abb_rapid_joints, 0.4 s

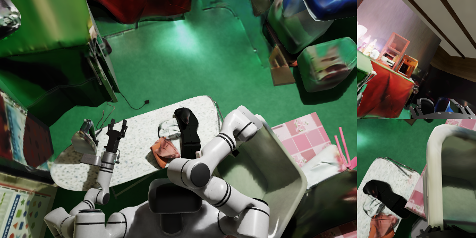R joints -26 -94 -109 -113 59 -72 176, 257 -214 324, 5 -1 -100, -73 -68 -3, 8. L joints -2 -97 145 68 -58 58 -13, 429 227 229, 96 -25 11, -27 -84 47, 64. Camera -7 -28 1397, 35 -1 -94, -5 -100 -1
T_ROB_R: MoveAbsJ [-25.6,-94.2,-108.6,-113.0,59.2,-71.6,175.7], vmax, fine, tool0;
T_ROB_R: g_MoveTo 8.5;
T_ROB_L: MoveAbsJ [-1.8,-97.1,144.8,68.3,-58.4,57.6,-13.1], vmax, fine, tool0;
T_ROB_L: g_MoveTo 64.2;

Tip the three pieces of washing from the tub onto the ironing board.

T_ROB_R: MoveAbsJ [-26.4,-94.8,-108.4,-112.6,58.3,-72.7,177.0], vmax, fine, tool0;
T_ROB_R: g_MoveTo 4.0;
